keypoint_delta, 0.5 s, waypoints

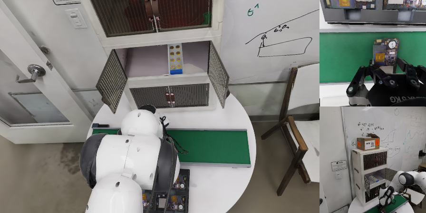R -186 1096 465, -4 100 2, -100 -4 8, 68. Camera 1166, -13 84 53, 99 15 0

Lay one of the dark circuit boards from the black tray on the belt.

R500503505471499498526501495
